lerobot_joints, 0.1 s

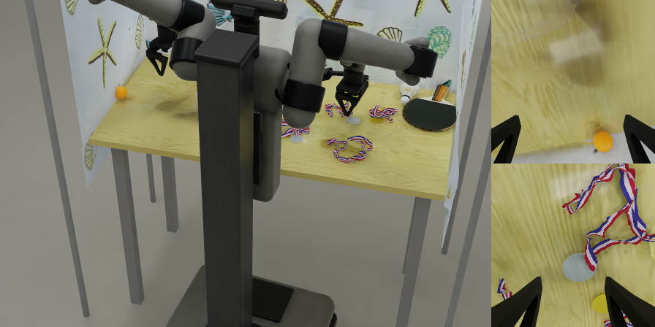R joints -58 61 -71 -126 -1 60 -59, 414 -182 49, 1 -1 -100, 99 -10 1, 55. L joints -34 127 -41 -142 7 -1 -55, 319 353 134, 0 0 -100, -98 18 0, 89. Torso joints 509. Base. Camera -1504 -576 1332, 74 28 -61, 35 -94 0
{"right_j1.pos": -57.7, "right_j2.pos": 61.3, "right_j3.pos": -70.8, "right_j4.pos": -126.3, "right_j5.pos": -0.9, "right_j6.pos": 59.6, "right_j7.pos": -59.2, "right_grip.pos": 61, "left_j1.pos": -34.3, "left_j2.pos": 126.6, "left_j3.pos": -41.2, "left_j4.pos": -142.3, "left_j5.pos": 7.2, "left_j6.pos": -0.6, "left_j7.pos": -55.5, "left_grip.pos": 99, "t1.pos": 509.2, "forward.pos": 0.0, "left.pos": 0.0, "turn_left.pos": 0.0}

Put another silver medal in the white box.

{"right_j1.pos": -55.1, "right_j2.pos": 61.8, "right_j3.pos": -70.2, "right_j4.pos": -123.6, "right_j5.pos": -0.7, "right_j6.pos": 57.7, "right_j7.pos": -57.7, "right_grip.pos": 61, "left_j1.pos": -34.3, "left_j2.pos": 126.6, "left_j3.pos": -41.2, "left_j4.pos": -142.3, "left_j5.pos": 7.2, "left_j6.pos": -0.6, "left_j7.pos": -55.5, "left_grip.pos": 99, "t1.pos": 509.2, "forward.pos": -0.1, "left.pos": 0.2, "turn_left.pos": 0.0}
